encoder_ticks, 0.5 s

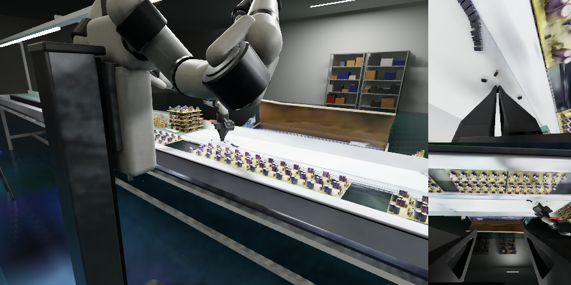R joints 47 77 108 -142 22 -68 -91, 274 -245 313, 54 1 -84, -2 100 0, 89. L joints -48 14 -54 -56 -40 -1 -71, 552 91 12, 3 4 -100, -84 54 0, 4. Camera -376 -634 334, 74 62 -28, 64 -77 0
2578,2928,3274,428,2295,1278,1007,89,1496,2202,1433,1407,1593,2032,1236,4

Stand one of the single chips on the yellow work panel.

2578,2928,3274,428,2295,1278,1007,89,1482,2223,1425,1371,1613,2045,1219,0
